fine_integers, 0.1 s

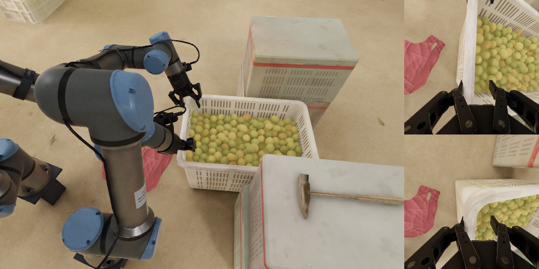R 596 -159 283, -4 -48 -88, 52 -76 39, 57. L 403 -267 288, 46 -14 -87, 51 -76 39, 57. Camera 42 -585 1073, 48 32 -82, 56 -83 0
59611,-15854,28288,25678,7021,-2366,5673,40254,-26747,28816,26411,9003,5890,5688

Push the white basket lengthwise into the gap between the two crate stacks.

59976,-16530,28835,25596,6954,-2279,5640,40379,-27251,29483,26251,8936,5921,5621
